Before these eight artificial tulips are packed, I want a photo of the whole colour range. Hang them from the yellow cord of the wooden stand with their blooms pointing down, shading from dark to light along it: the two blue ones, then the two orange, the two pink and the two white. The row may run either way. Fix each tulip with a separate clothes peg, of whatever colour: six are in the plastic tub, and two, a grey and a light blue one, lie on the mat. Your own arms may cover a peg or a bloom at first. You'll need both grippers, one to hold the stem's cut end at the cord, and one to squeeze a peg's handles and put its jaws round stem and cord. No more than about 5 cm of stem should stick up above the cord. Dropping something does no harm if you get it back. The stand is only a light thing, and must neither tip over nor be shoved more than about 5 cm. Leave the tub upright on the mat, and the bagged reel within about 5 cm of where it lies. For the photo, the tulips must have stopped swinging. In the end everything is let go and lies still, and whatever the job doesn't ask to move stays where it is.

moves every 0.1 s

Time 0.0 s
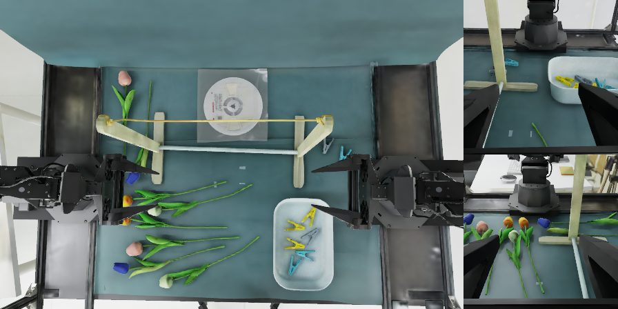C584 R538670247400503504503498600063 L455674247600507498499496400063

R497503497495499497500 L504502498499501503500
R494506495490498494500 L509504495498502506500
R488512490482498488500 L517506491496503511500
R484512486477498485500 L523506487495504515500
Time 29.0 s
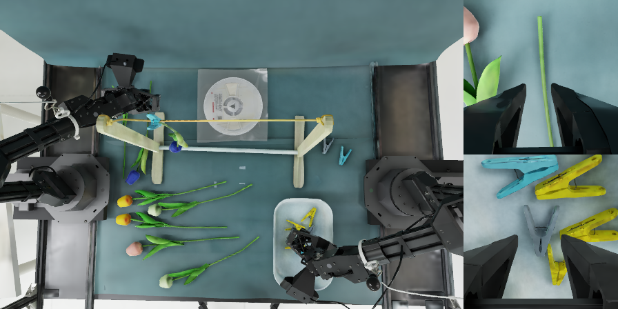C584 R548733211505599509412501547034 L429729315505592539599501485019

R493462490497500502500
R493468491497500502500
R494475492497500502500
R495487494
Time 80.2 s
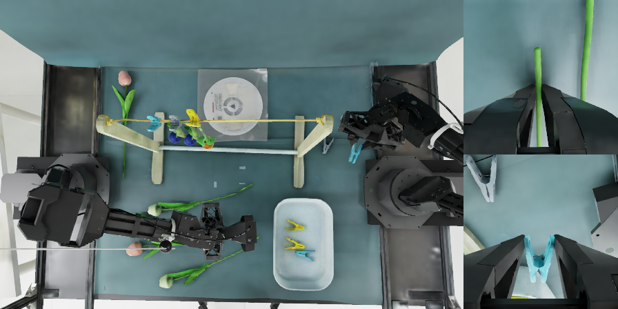C584 R579719276492596475593499464022 L480744219498600500502500400002

L500485500
L500469500
L504452499
L506445499499500497498
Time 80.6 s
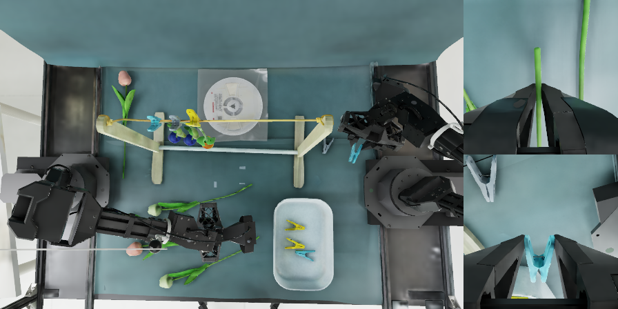C584 R579719276492596475593499464022 L478736220495600500503500400002

L506446499499500497498
L505463499
L505478499500500497498
L505488499
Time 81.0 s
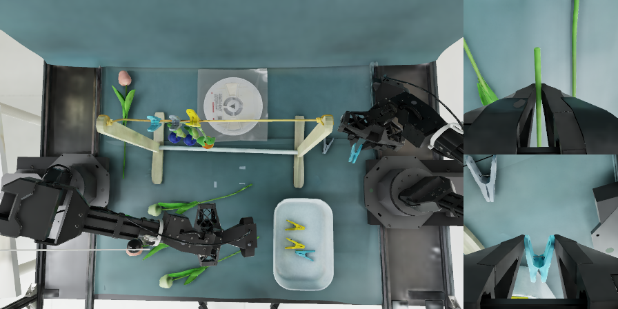C584 R579719276492596475593499464022 L478727220495600500502500400002

L506491499500500497498
L506491499499500497498
L506491499499500497498
L504492499
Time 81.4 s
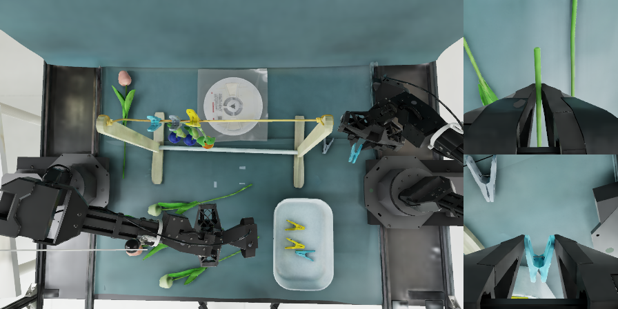C584 R579719276492596475593499464022 L479725220497600500502500400002

L503495499
L501498500
hold
hold
R497490503501499501500 L501492501501500499498
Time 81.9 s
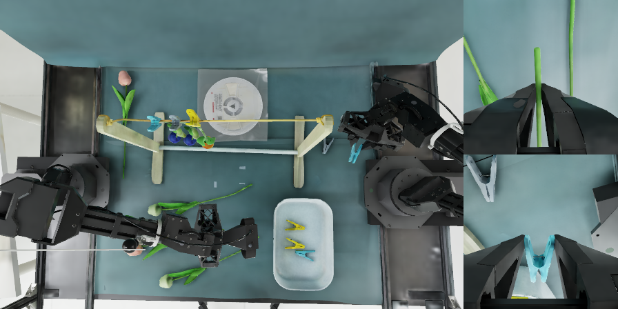C584 R579719276492596475593499464022 L480724219498600500502500400002

R494479505502497503500 L502485503502499499498
R484463515507492507500 L506473506506495495498
R475453522511488511500 L509466509510492492498
R467446527515485514500 L510462512513491489498
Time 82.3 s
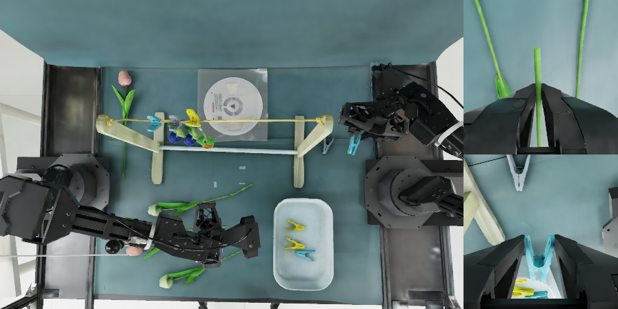C584 R573706281485597483596510474022 L482715223504600508510507401002

R463444529516483515500 L512461513514491488498
R461443529516483515500 L512461514515490487498
R460443529516483516500 L512462515515489486498
R459444528516484515500 L512462516516489485498
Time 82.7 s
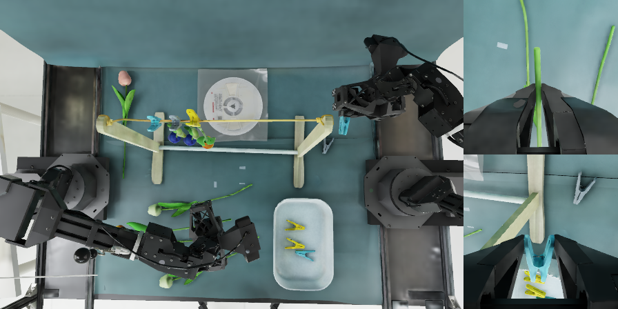C584 R560687292470595497595530497022 L486702228518595526526521406002

R458444528517484515500 L512462515516489484498
R456443525518483516500 L511461517517488483498
R456441523518483516500 L510460517517487483498
R455440518519482516500 L511459518518486482498
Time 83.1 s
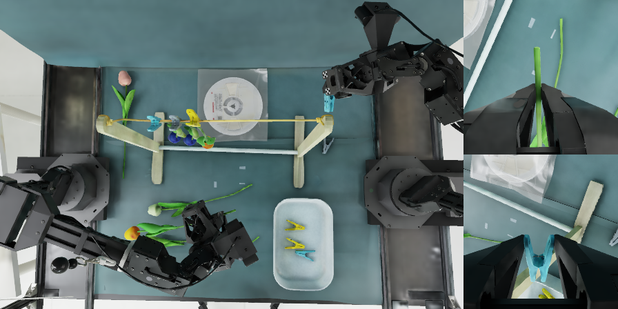C584 R546668301453588509586544524022 L490689234530583547546531417002

R454439515520481516500 L510459520518486481498
R453438507522479516488 L509459520519486479498
R453437502523478516489 L509458521519486478498
R454439493524478515493 L508458522520486478498
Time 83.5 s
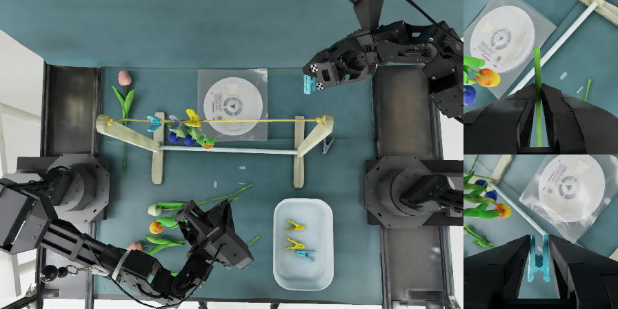C584 R531648304436575516568546557014 L493674241538562568568531434002

R455440487525477515500 L507459522520486478498
R456444478525477514500 L506463522519486478498
R457447472526477514500 L505466522519486478498
R457453465526476512500 L504469524520486478498
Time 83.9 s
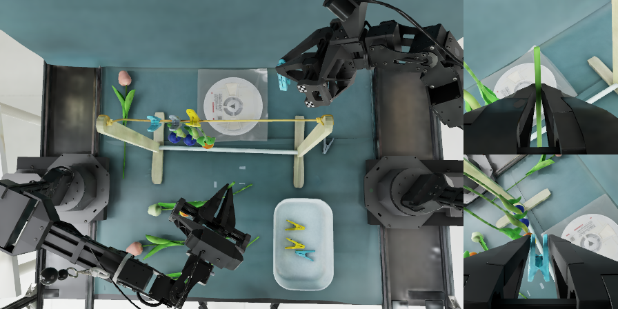C584 R516630298421560516541532585013 L495660250539536585586520453002

R458456461526476512500 L503469527520486478498
R457465456525477511500 L500471532520487478498
R456471453524477511500 L497472537520487479498
R455483457520481509500 L495480541517489484498
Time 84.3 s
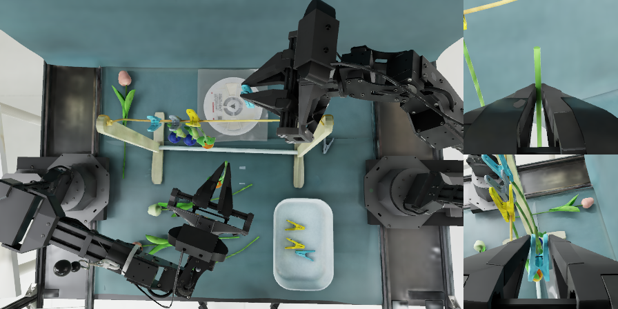C584 R500620283412547507512506599013 L494648261531508595595500469002

R455493465515486507500 L493487543514492488498
R466499480509493505500 L492495539510495494498
R476501490505497504500 L492497535506498498498
R488499496502499503500 L494499524504499500498
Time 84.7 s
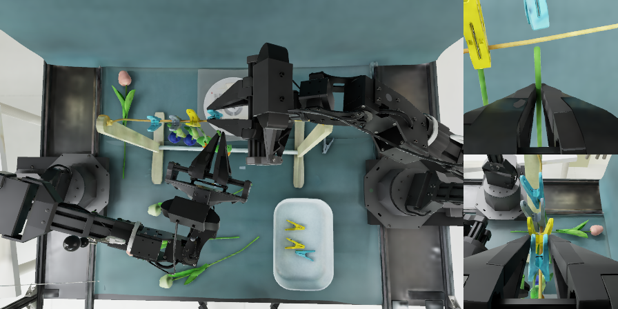C584 R489622276410544503502496600013 L492645274525497597597493475002

R495496500 L496501515
R499493499 L498503507
R499493498 L500503503
R500493498 L500502502
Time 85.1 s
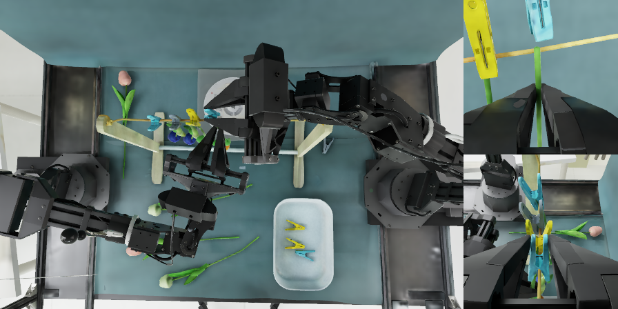C584 R488622277410544504502496600013 L491645276525497597597493475002

R500493498 L501503502
R500493498 L501503502
R501495498 L500503502
R501497498 L500503501
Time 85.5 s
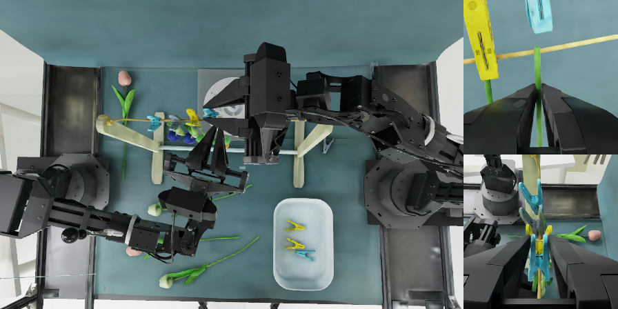C584 R488621276409542504502495600013 L491645277525496597597494475002

R501499499 L501502500
R501498499 L501502500
hold
L501502500
L501502499
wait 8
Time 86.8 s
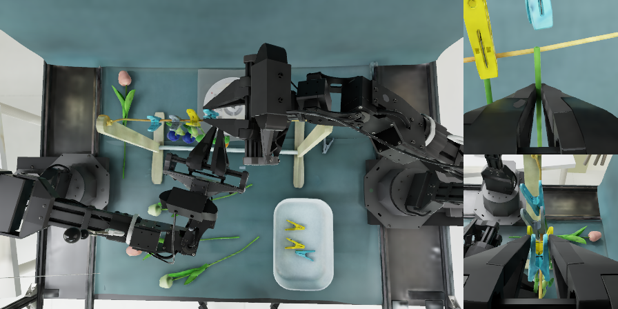C584 R488621276409542504502495600013 L491646277525495597597494475002

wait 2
R499501500
R498502501 L500500501
R497502500500499500500
R497504500 L500499502
R497506501
R497507501
R498511502
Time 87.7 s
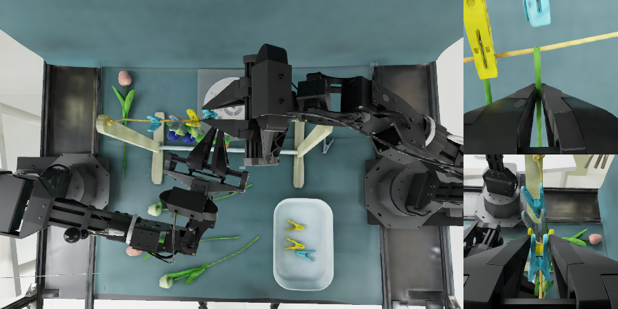C584 R488621276409541503501495600013 L491646277525495597597494475002

R499514502
R500513502
R501513502499501499500
R501514502
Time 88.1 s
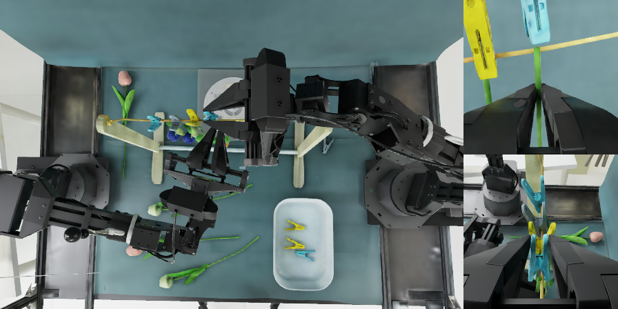C584 R488623276409541503501495600013 L491646277525495597597494475002

R501514503
R500513503
R500512503
R500510503
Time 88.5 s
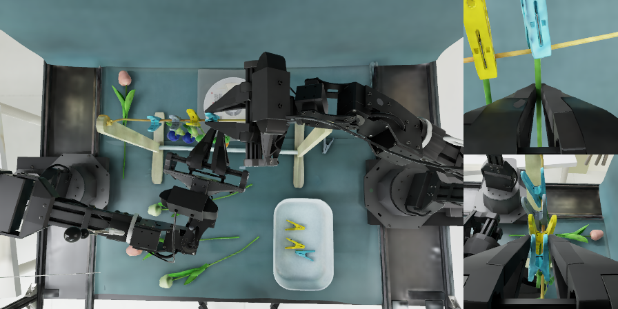C584 R488626276409541503501495600013 L491646277525495597597494475002

R500508502
R500507503
R500506502
R500506503
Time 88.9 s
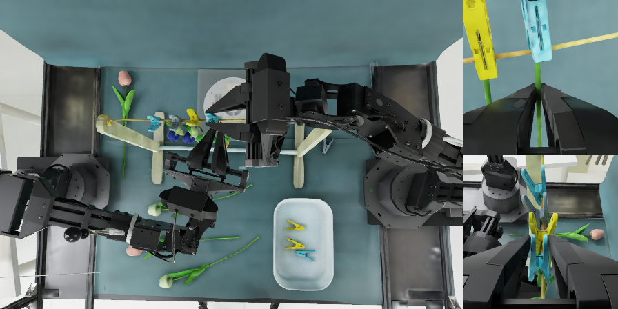C584 R488626276409541503501495600013 L491646277525495597597494475002

R500505502
R500504502
R500502501
R500502502
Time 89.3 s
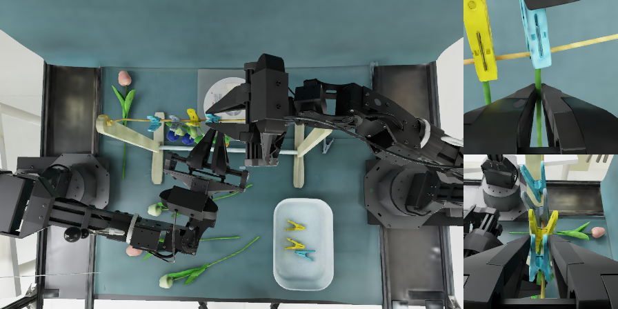C584 R488628276409542503501495600013 L491646277525495597597494475002

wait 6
R499502500
R499504500
R499503500
hold
R500499499500501500513
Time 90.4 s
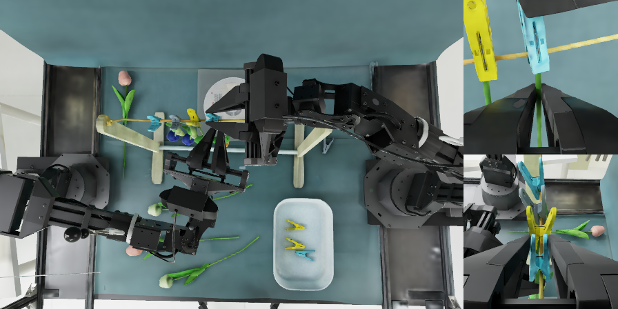C584 R488629276409542503502495600015 L491646277525495597597494475002

R500499499500501500513
R500500499500500500508
hold
hold
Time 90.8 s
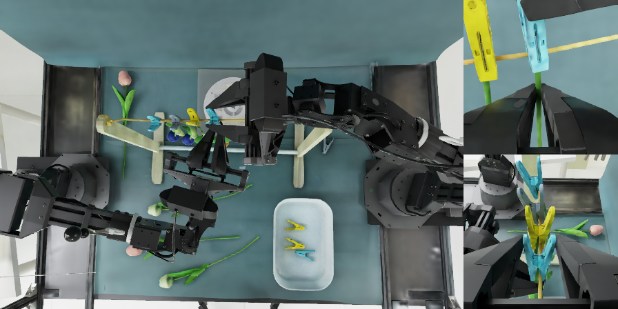C584 R488629277409542504502495600025 L491646277525495597597494475002

R500500498
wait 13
R499500500500500500510 L500500500500500500514
R500499500500500500510 L500500500500500500513
R500500500500500500506 L500500500500500500510
hold
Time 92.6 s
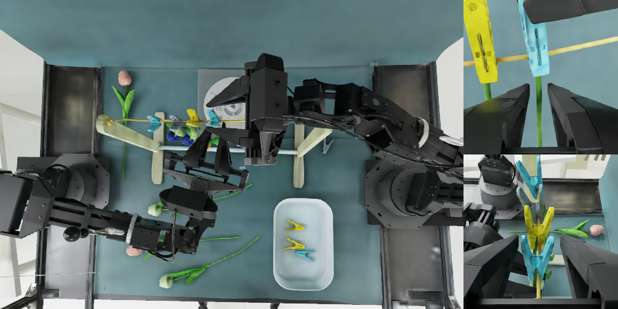C584 R488629277409542504502496600033 L491645277525495597597494475014

hold
hold
hold
R504490498 L498500489
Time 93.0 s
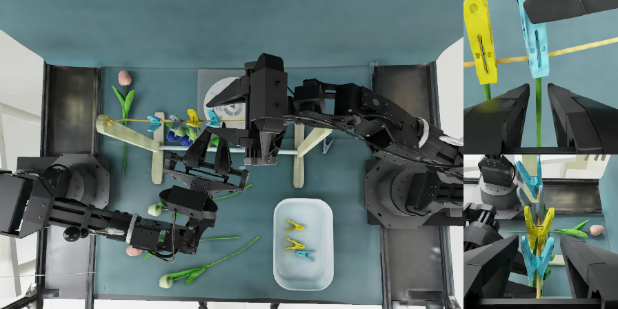C584 R488629277410543504502496600033 L491645277524495597597494475014

R509481497 L495500478
R522477506496504498500 L494506458496503505500
R533479515492508496500 L494512444493505509500
R543494532486516493505 L497520444488508515506
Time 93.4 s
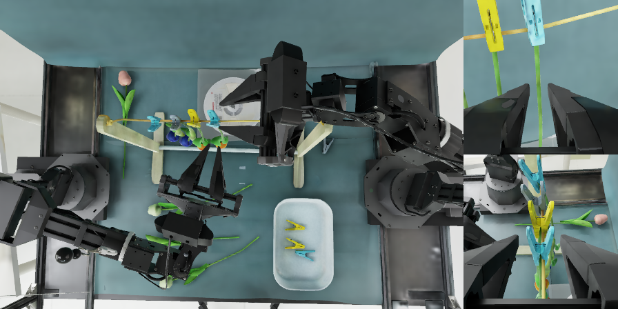C584 R496623277412546505507504600034 L488648264528502596596501472015

R548508544481521490505 L501526450484510519506
R545522548478524489500 L503530459482511521500
R540532548477525488500 L504531464482512520500
R535539543477525488500 L505531466483512520500
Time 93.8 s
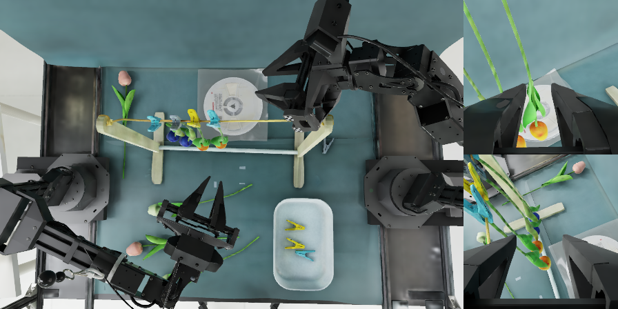C584 R511629292420559514536527589036 L488659250535528589589519459019

R532543540477525488500 L506531466482513520500
R533547535478525487500 L506533466482514520500
R534550531479525487500 L506537466481514521500
R537556521480525485500 L506541465481515522500
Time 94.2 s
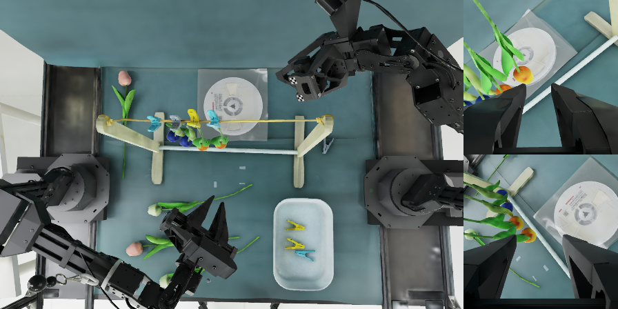C584 R522645302434573519565542563036 L489670240537555575575530441019

R540559514481526484500 L507544465480516523500
R541562504483524483500 L507546467481515522500
R542564499485522483500 L507545469481514521500
R542564495486521483500 L507545472481514520500
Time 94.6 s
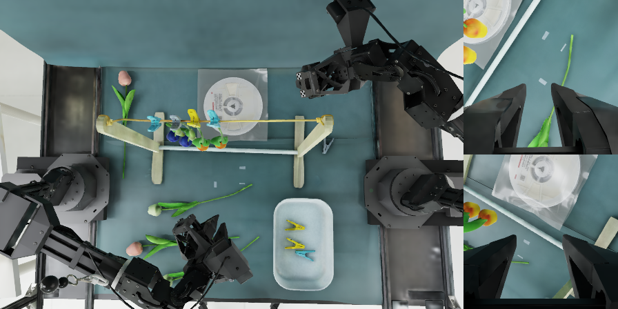C584 R536665302454587517586539532036 L489685229530579553552533421019

R542564493487521484500 L507544473481514519500
R541565492487521484500 L506544475482513517500
R541565490488521484500 L505543475482513516500
R539565488488521484500 L504544476482512515500
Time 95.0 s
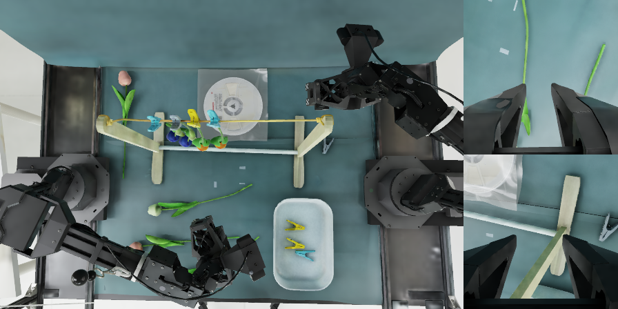C584 R549686297474596512596526503036 L489700221518593531531525408019

R538565486488520484500 L504544477482512515500
R536564483488518485500 L503544478482511513500
R535563481488516486500 L502543479483510512500
R531559482490514487500 L501541482485509510500
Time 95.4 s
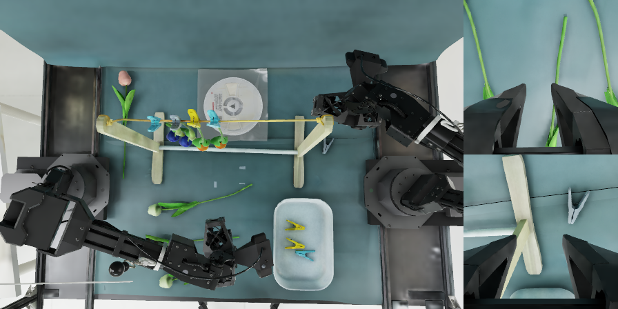C584 R559706290489599502597511479036 L490714214506599511514510401019

R527555484491512488500 L500541485488507509500
R521547487493508491500 L499537489491505506500
R516541490494505493500 L499534493493503505500
R512530494496503495500 L499526495496501503500
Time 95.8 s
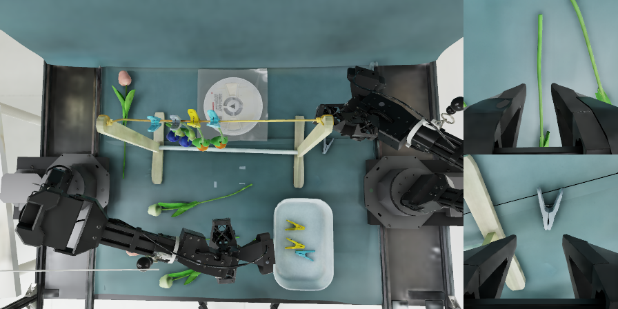C584 R565719286496600496595503470036 L489724211499600502507502400019

R510523497497502495500 L500519498497500502500
R508514499498501496500 L499512497
R507510499498501496500 L500508498
R506508499498501497500 L500506499
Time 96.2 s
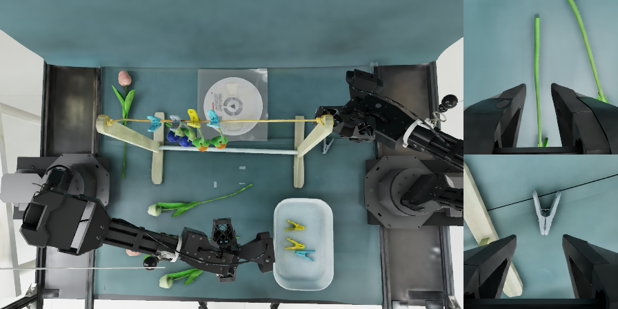C584 R565722285497600496595502469036 L489727211499600501507501400019

R506508499498501497500 L500505499
R507507499498501497500 L500505499
R507507499498501497500 L500505499
R506505499499500497500 L500504499
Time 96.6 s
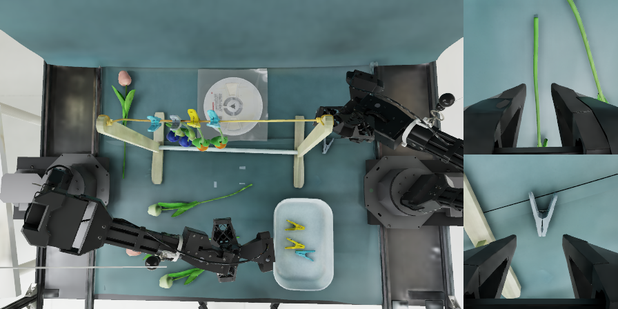C584 R566723285498600495595500469036 L489728210498600500507500400019

R503503500 L500502499
R502502500
hold
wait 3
R500509499494501502511 L499508501
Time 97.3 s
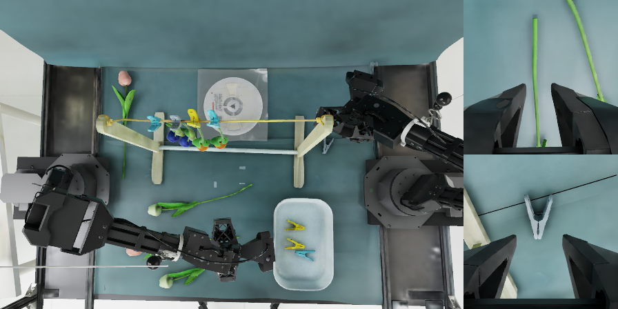C584 R567724285499600493595499469038 L489728210498600500507500400019

R500519498488502504511 L499515502500502500500
R500528499486503505506 L498524504500503500500
R499533499486503505500 L499527504500503500500
R498531498490502504500 L499526503
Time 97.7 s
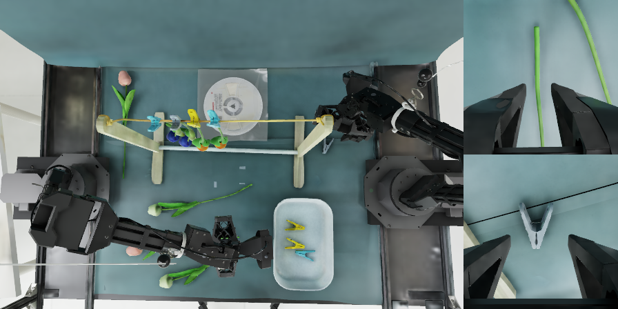C584 R567734284494597478595498467046 L489736211498600500504500400019

R498527498494502503500 L499523502
R498521499 L499517501
R499516499 L499513501
R499511499 L499510500
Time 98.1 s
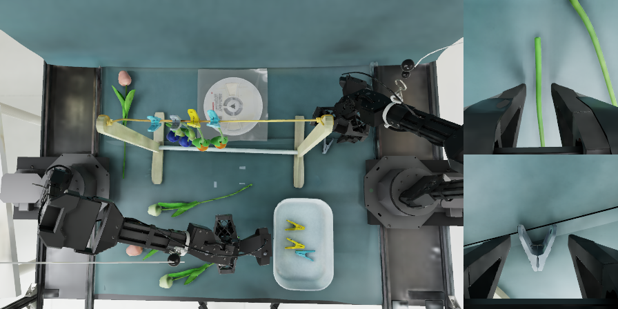C584 R567741284493596475594498466046 L489742211498600500503500400019

R499509499 L499508500
R500506499 L499506500
R499505500 L499504501
R499502499500500500473 L499502500501500500480
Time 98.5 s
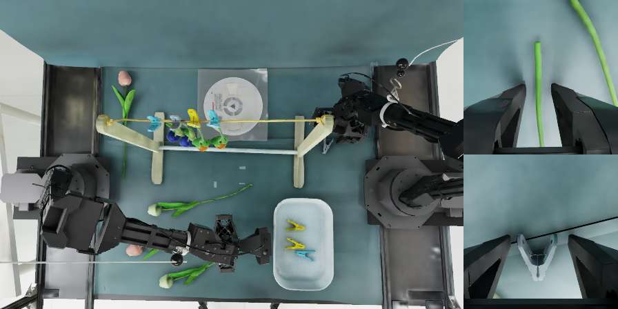C584 R567744284493596474594498466041 L489744211498600500503500400014

R499501499500499500473 L499501500501500500480
R500500499500499501483 L499501500500500500491
hold
hold
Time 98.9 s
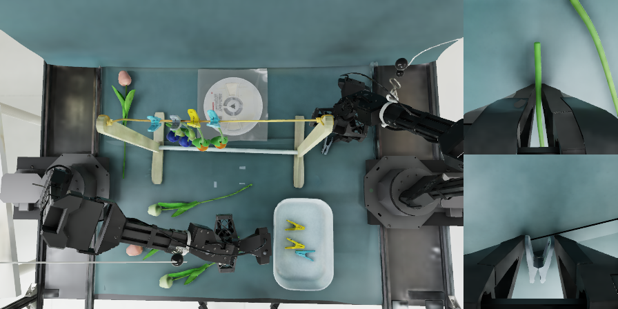C584 R567744284493596474594498467022 L489744211498600500503500400002

hold
hold
R499492499 L499493500
R499484500 L499486500
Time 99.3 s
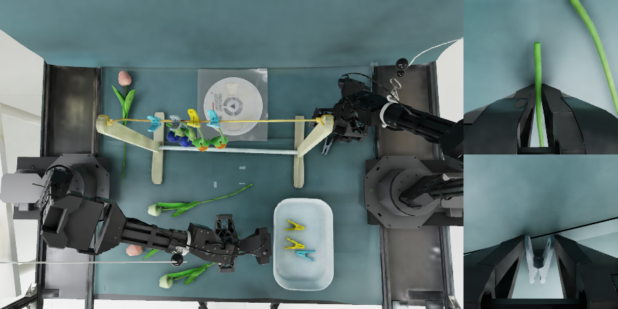C584 R567743284492596474594498467021 L488744212498600500503500400002

R499465500 L500468500
R498451502 L502452499
R496439505 L506443498499500497499
R497434505 L507442498499500496499
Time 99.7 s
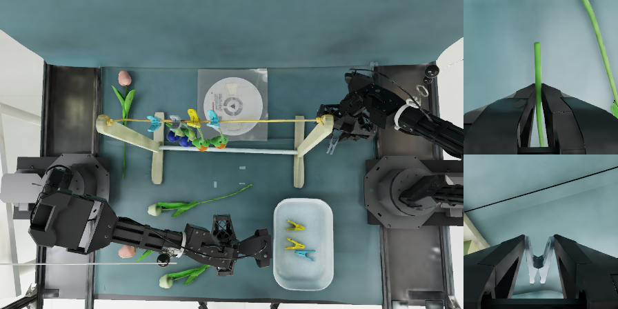C584 R567728283493596473594498467021 L487733212495600501503501400002

R497454505 L506459498499500497499
R497476505 L505474498499500497499
R497491505 L505485499499500497499
R497493505 L505487498499500497499
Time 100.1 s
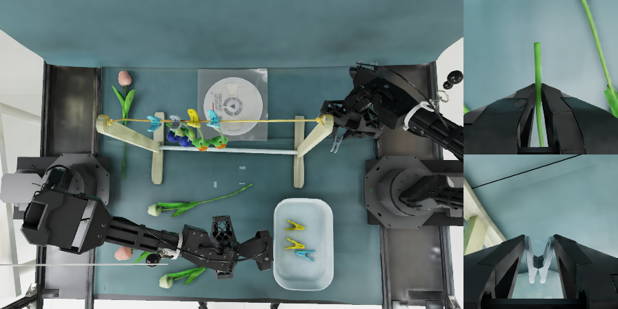C584 R567720283493596473595498467021 L487728212495600501503501400002

R497494505 L505487498499500497499
R497494506 L506486498499500496499
R497496504 L504489498499500497499
R498497503 L502494499
